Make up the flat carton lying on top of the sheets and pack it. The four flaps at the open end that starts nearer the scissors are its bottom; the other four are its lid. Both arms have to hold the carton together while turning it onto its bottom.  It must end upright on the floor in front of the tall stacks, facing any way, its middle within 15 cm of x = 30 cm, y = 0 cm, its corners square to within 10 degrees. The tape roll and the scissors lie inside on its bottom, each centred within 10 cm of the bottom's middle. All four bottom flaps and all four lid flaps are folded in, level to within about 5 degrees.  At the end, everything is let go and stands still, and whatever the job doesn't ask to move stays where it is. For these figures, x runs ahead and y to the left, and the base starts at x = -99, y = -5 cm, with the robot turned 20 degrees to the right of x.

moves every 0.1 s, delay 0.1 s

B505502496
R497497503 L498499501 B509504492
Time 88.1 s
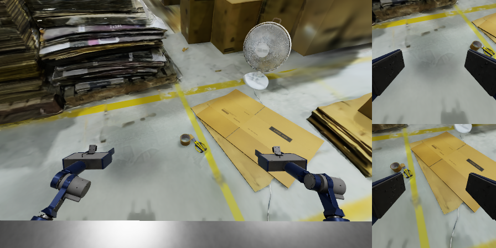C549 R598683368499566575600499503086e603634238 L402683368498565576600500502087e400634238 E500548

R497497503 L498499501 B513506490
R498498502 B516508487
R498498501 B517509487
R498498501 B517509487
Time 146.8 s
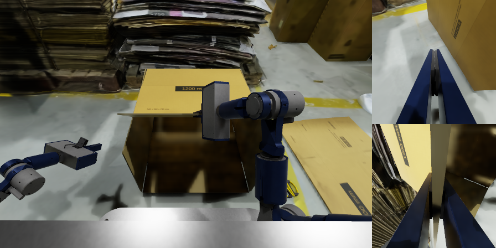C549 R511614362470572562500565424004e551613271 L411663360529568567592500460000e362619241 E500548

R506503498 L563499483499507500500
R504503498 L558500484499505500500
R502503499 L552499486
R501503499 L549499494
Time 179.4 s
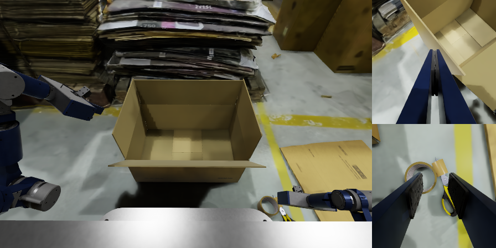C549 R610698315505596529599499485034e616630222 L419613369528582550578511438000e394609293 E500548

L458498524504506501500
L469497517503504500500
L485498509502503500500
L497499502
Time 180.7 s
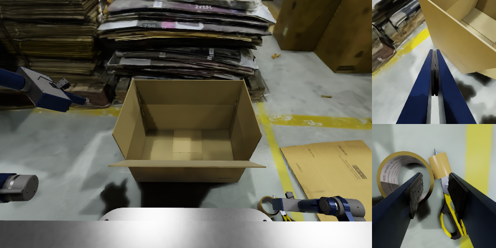C549 R612719317503595530600499493034e615631224 L405612377532579552574514434000e383606292 E500548

R499521500
R500511499500499500466
R500502500500499500466
R500500500500500500489
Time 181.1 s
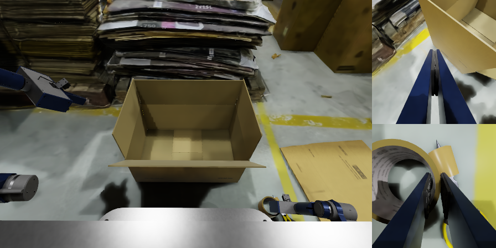C549 R611725317503596529600499493010e614631225 L405612377532579552574514434000e383606292 E500548

R500501500500500500491
R500501500500500500491
R500500500500500500491
R500486500
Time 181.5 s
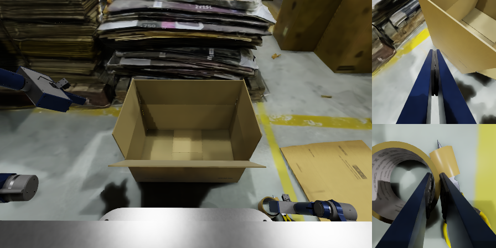C549 R611725317502596529600500493009e615631225 L405612377532579552574514434000e383606292 E500548

R500474500
R506460503500501500492
R512450506
R529455515501503499492
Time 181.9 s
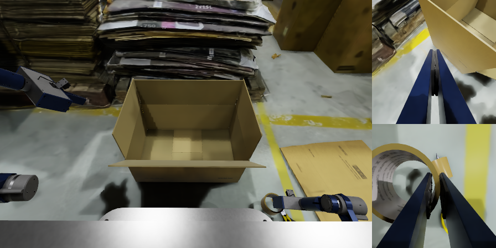C549 R612711318502596529600500493008e618630225 L405612377532579552574514434000e383606292 E500548

R543464522501505499492
R551467526501506499492
R552468527502506500492
R552469526501506500492
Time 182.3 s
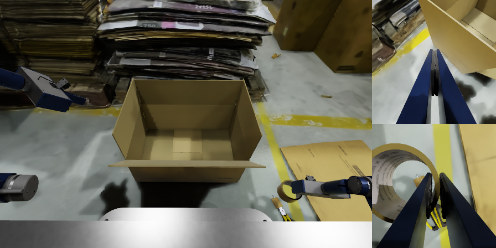C549 R633694329506595531599499484008e629627234 L405612377532579552574514434000e383606292 E500548

R552468527501506500492
R553467529502506500492
R553467527501507499492
R551468526501507499492
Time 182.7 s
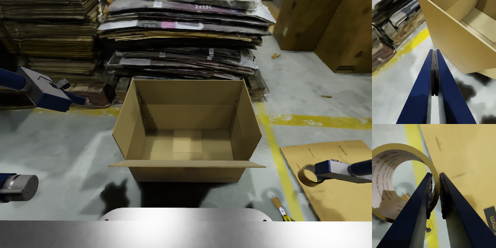C549 R655681340509595531597499475008e638621246 L405612377532579552574514434000e383606292 E500548

R550469526501506500492
R539476521501504500492
R528481516501503500492
R514491507
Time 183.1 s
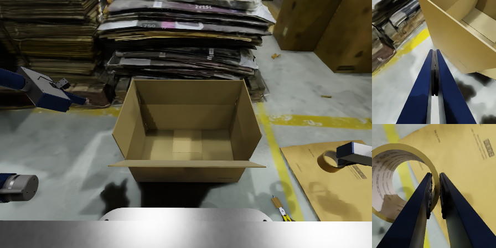C549 R672671349511594532595499468008e644615256 L405612377532579552574514434000e383606292 E500548

R504498501
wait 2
B502501505
B504502511
B505503516
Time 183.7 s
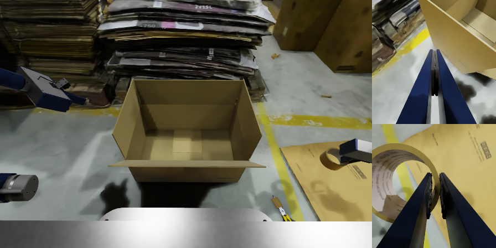C549 R673670349511594531595500468008e645613259 L405612377532579552574514434000e383606292 E500548

B506503518
B507503520
B507503520
B507504520
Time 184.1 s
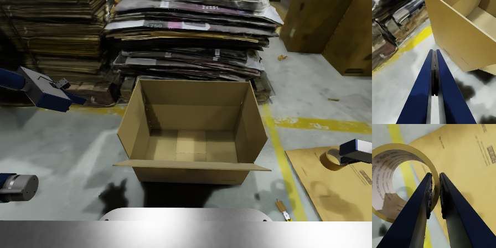C549 R673670349511594531595500468008e645613258 L405612377532579552574514434000e383606292 E500548

B507504520
B507504520
B507503520
B507503520
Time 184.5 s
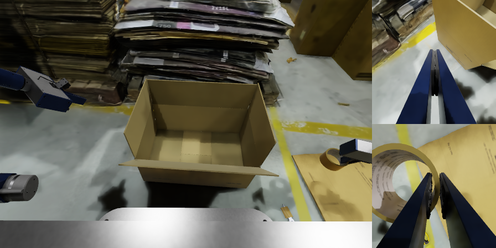C549 R673670349511594531595500468008e645613258 L405612377532579552574514434000e383606292 E500548

B507503520
B507503520
B507504520
B507504520
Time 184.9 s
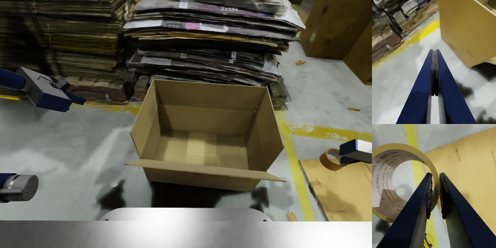C549 R673670349511594531595500468008e645613258 L405612377532579552574514434000e383606292 E500548

B507504520
B507503520
B507503520
B508503520
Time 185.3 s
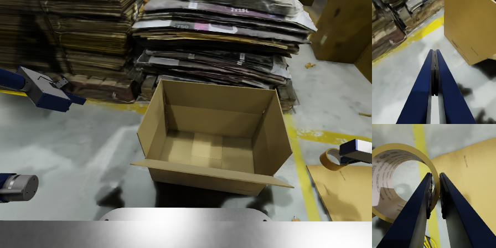C549 R673670349511594531595500468008e645613258 L405612377532579552574514434000e383606292 E500548

B508503520
B507503520
B507503520
B507504520
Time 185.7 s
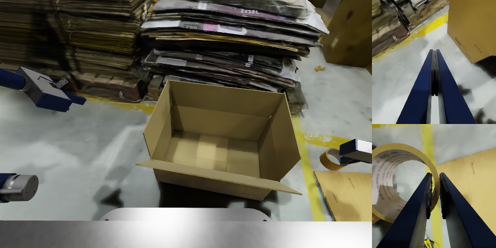C549 R673670349511594531595500468008e645613258 L405612377532579552574514434000e383606292 E500548

B507504520
B507504520
B507503520
B507503520
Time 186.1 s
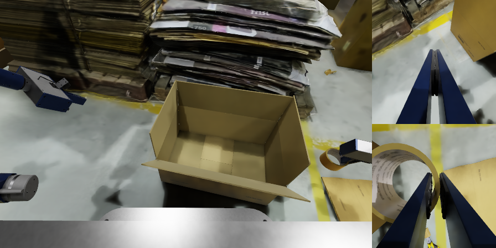C549 R673670349511594531595500468008e645613258 L405612377532579552574514434000e383606292 E500548

B507503520
B507503520
B507503520
B507503520
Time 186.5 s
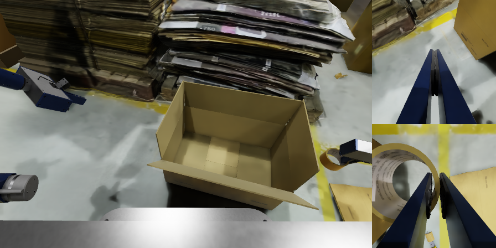C549 R673670349511594531595500468008e645613258 L405612377532579552574514434000e383606292 E500548

B507503520
B507503520
B507503520
B507503520
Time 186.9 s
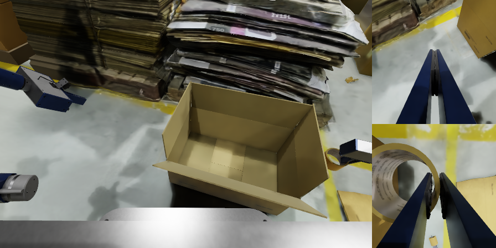C549 R673670349511594531595500468008e645613258 L405612377532579552574514434000e383606292 E500548

B507503520
B506503515
B504502509
hold
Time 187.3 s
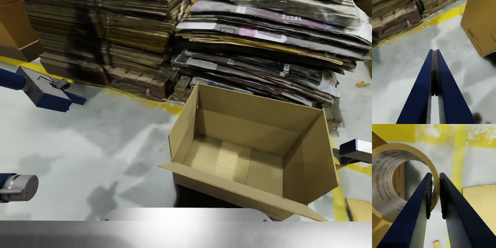C549 R673670349511594531595500468008e645613257 L405612377532579552574514434000e384606293 E500548

hold
hold
hold
hold
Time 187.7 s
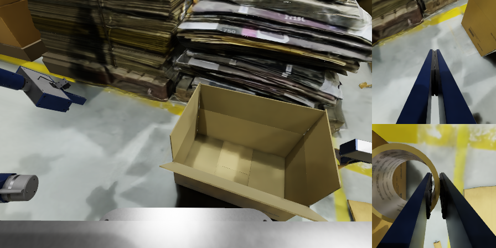C549 R673670349511594531595500468008e645613259 L405612377532579552574514434000e383606292 E500548

R502490508
R505480516501499500492
R510465528501497499492
R513456536501496500492
R511447538501497500492
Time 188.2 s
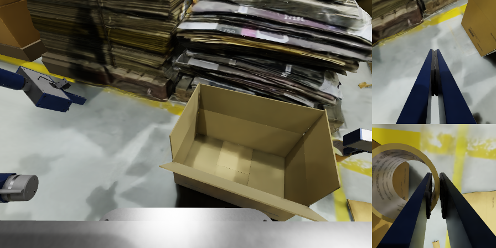C549 R676658360510594532596500472008e648604269 L405612377532579552574514434000e383606292 E500548

R508444535501497500492
R501440529501496500492
R496437523501496500492
R484443514500496500492
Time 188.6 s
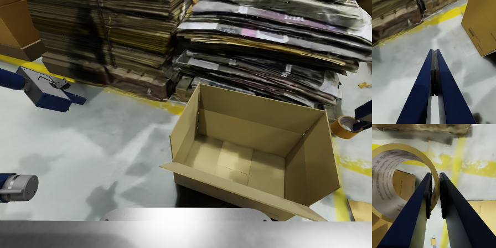C549 R677637371508594533597500476008e649591283 L405612377532579552574514434000e383606292 E500548

R474448508500497500492
R463454504500497500492
R456460501
R446469498501498500492
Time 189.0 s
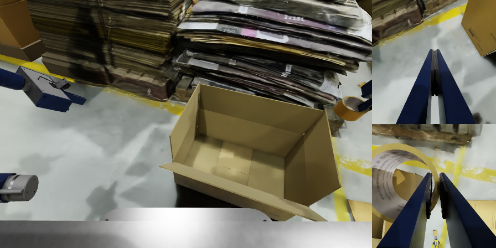C549 R666614374507594534598500480008e647582291 L405612377532579552574514434000e383606292 E500548

R439477495
R436490494
R436499495500498499492
R434505495
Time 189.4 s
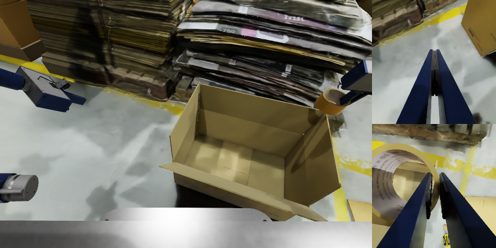C549 R637606372507594535598500482008e638585297 L405612377532579552574514434000e383606292 E500548

R434507495
R436514496501499500492
R437521497
R438525497
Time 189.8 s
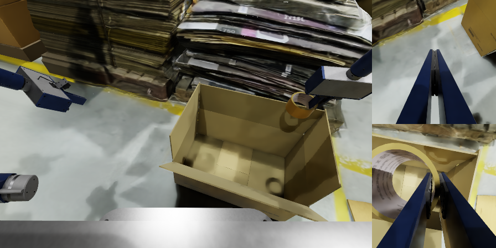C549 R609612370507593535598499483008e624592300 L405612377532579552574514434000e383606292 E500548

R440524498501499500492
R440528498
R443532499
R444536499500498500492
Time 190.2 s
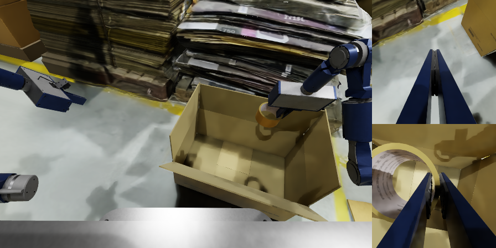C549 R587622370507593536599499483008e611600300 L405612377532579552574514434000e383606292 E500548

R445538500501497500492
R448539500
R448541500500498500492
R453546500500496500492
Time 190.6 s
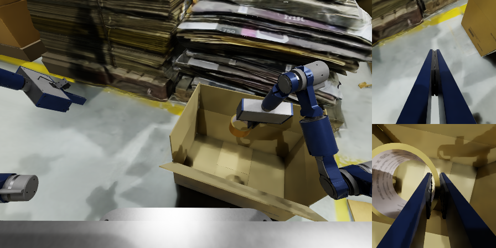C549 R564639370506593537599499486008e597608296 L405612377532579552574514434000e383606292 E500548

R458550500500495500492
R459552500499495500492
R459552500499495500492
R474557499499492500492
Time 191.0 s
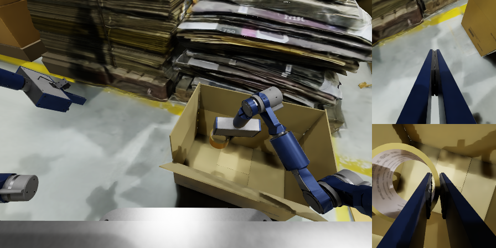C549 R544663370503593537600499494008e587614290 L405612377532579552574514434000e383606292 E500548

R489561497499489500492
R496561496498488500492
R499557496498488500492
R517547494498488500492
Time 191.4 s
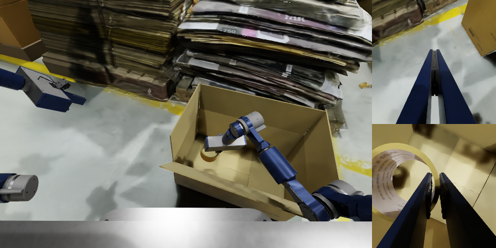C549 R540685369497593536600499510008e587618285 L405612377532579552574514434000e383606292 E500548

R536538491498487500492
R547538490497485499492
R548540489497484499492
R535537492498490500492
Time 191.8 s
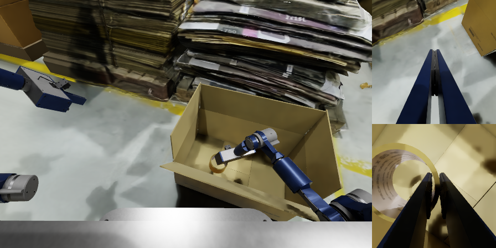C549 R556705365489595530593499536008e598621281 L405612377532579552574514434000e383606292 E500548

R519532495499495500492
R509531497
R502529499
R499524499
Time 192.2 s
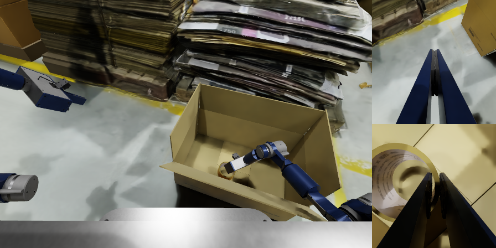C549 R563717363489595528592499540008e602621280 L405612377532579552574514434000e383606292 E500548

R499518500
R500509500500500500522
R499502501500500500522
R500500500500500500509
